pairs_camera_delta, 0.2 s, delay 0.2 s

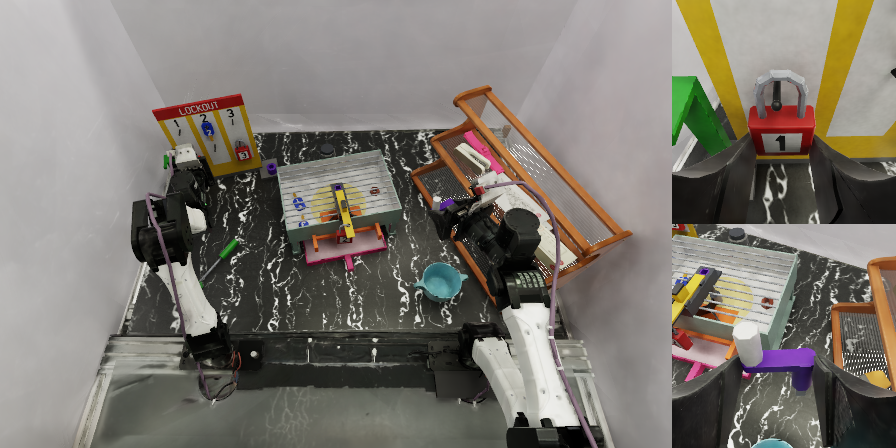R 242 -38 822, -45 -67 59, 89 -40 23, 57. L -418 -173 1112, -25 -79 56, 97 -22 11, 42. Camera 962, -2 -51 -86

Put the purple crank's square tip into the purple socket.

R: position x=+0 y=+0 z=+0 rotation rx=+0.1 ry=+0.0 rz=+0.0 grip=-41 | L: position x=-3 y=-3 z=+6 rotation rx=+0.1 ry=+0.1 rz=-0.1 grip=-42
